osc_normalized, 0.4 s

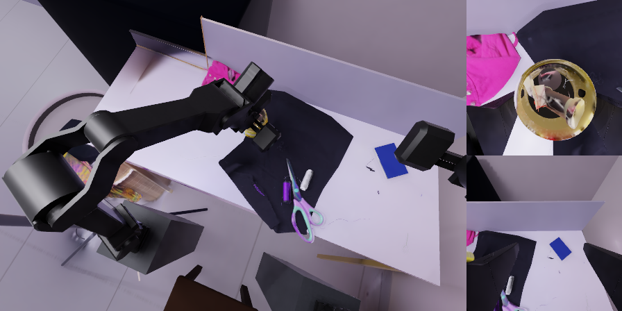R 353 -256 278, 74 -1 -67, -1 -100 0, 86. L 383 75 63, 44 -20 -87, -42 -91 0, 70. Camera 99 20 627, 30 11 -95, 37 -93 0

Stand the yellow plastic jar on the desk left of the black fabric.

[0.000, 0.000, 0.000, 0.000, 0.000, 0.000, -1.00, 0.007, 0.007, 0.006, 0.000, 0.000, 0.006, -0.44]
